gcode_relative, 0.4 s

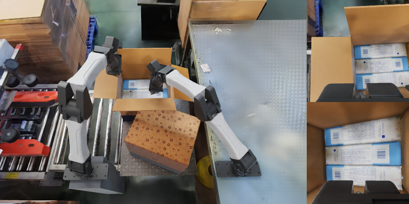R 435 44 296, 31 27 -91, -5 -95 -30, 0. L 476 228 419, 45 -4 -89, -5 -100 3, 0. Camera -122 46 1212, 48 -1 -88, -2 -100 0

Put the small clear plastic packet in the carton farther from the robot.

T1 G91 G1 X0.2 Y0.3 Z0.3
T2 G91 G1 X0.3 Y-0.8 Z-1.6 A-0.2 B0.0 C0.1 S0.0
